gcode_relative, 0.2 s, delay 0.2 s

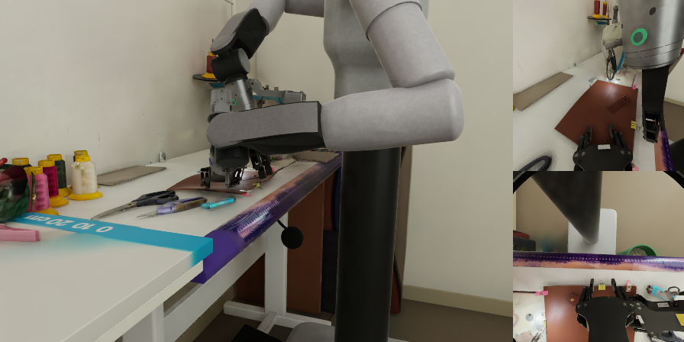R 223 76 41, -31 0 -95, -3 100 1, 42. L 312 134 17, 44 -75 -49, -86 -50 -1, 44. Camera -122 987 224, 37 -91 -19, -93 -37 0

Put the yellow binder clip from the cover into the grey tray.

T1 G91 G1 X-0.2 Y0.3 Z0.1 A0.0 B0.0 C0.0 S42.2
T2 G91 G1 X0.1 Y-0.3 Z0.0
